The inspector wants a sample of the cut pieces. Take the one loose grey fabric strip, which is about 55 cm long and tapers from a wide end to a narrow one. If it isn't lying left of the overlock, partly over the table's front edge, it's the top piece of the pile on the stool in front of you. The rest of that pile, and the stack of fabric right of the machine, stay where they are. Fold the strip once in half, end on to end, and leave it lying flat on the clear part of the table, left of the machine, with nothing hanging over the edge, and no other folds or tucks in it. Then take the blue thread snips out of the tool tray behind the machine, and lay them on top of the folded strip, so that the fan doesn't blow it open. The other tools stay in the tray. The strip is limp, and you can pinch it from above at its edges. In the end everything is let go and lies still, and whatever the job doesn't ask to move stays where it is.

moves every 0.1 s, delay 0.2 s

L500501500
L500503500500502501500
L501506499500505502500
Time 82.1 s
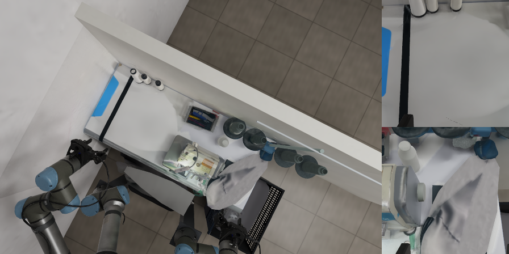C588 R549766154523588542589499454088 L387767237525588540588497452088

L501510499500508504500
L501514498500510505500
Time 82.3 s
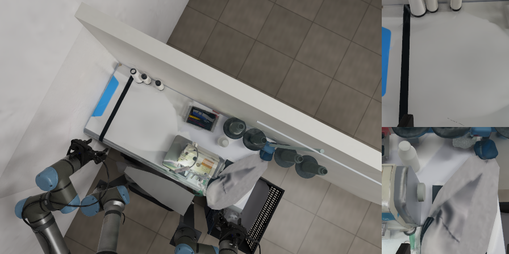C588 R549766154523588542589499454088 L388768237525588540587498451088

L501517498500512507500
L502519497501515507500
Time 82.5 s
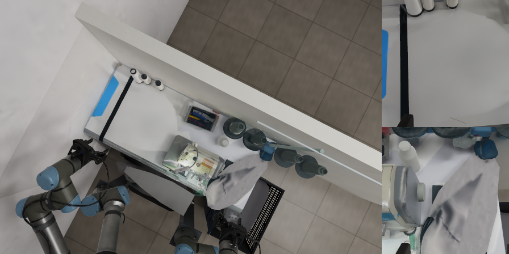C588 R549766154523588542589499454088 L388769236525589539585500447088

L502522496501518508500
L502525495500520509500
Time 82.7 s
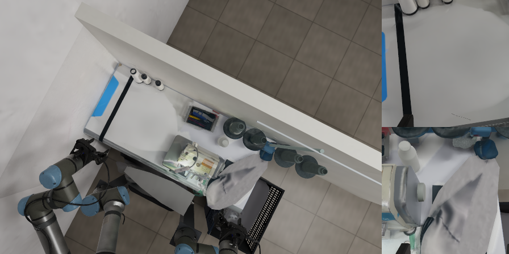C588 R549766154523588542589499454088 L388772236524590537580503440088

L503527494500521510500
L503530493500523511500
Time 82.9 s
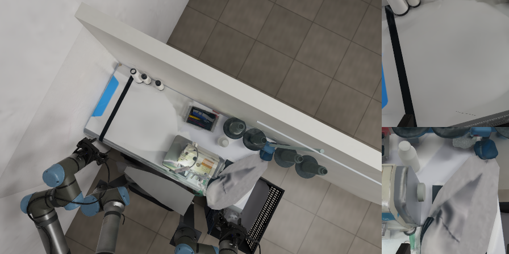C588 R549766154523588542589499454088 L388776235523591535573507432088

L503532492500525511500
L503533491500528511500
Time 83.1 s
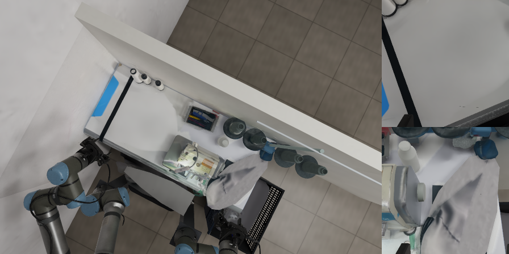C588 R549766154523588542589499454088 L389781234522592532562512423088

L503534490500529511500
L503536489500530512500
